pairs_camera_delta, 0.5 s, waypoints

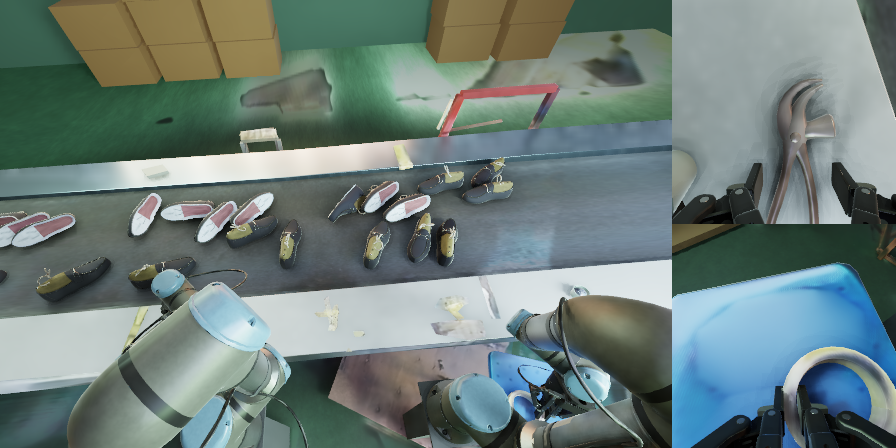R 612 570 846, -18 89 41, -90 -32 29, 15. L -425 348 973, 3 62 78, 31 -75 59, 64. Camera 978, -3 -63 -78

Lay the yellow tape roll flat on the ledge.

R: position x=-1 y=-9 z=-11 rotation rx=-0.1 ry=-0.1 rz=+0.0 grip=-14 | L: position x=+0 y=+0 z=+0 grip=-56
